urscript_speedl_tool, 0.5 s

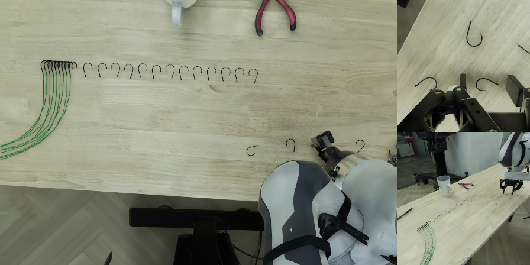R 242 736 -161, -1 100 -1, -48 0 88, 54. Camera 751, -2 99 -15, 100 2 0

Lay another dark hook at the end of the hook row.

speedl(in_tool([0.000, -0.001, 0.001, 0.00, 0.00, 0.00]), a=5)
rq_move(99)
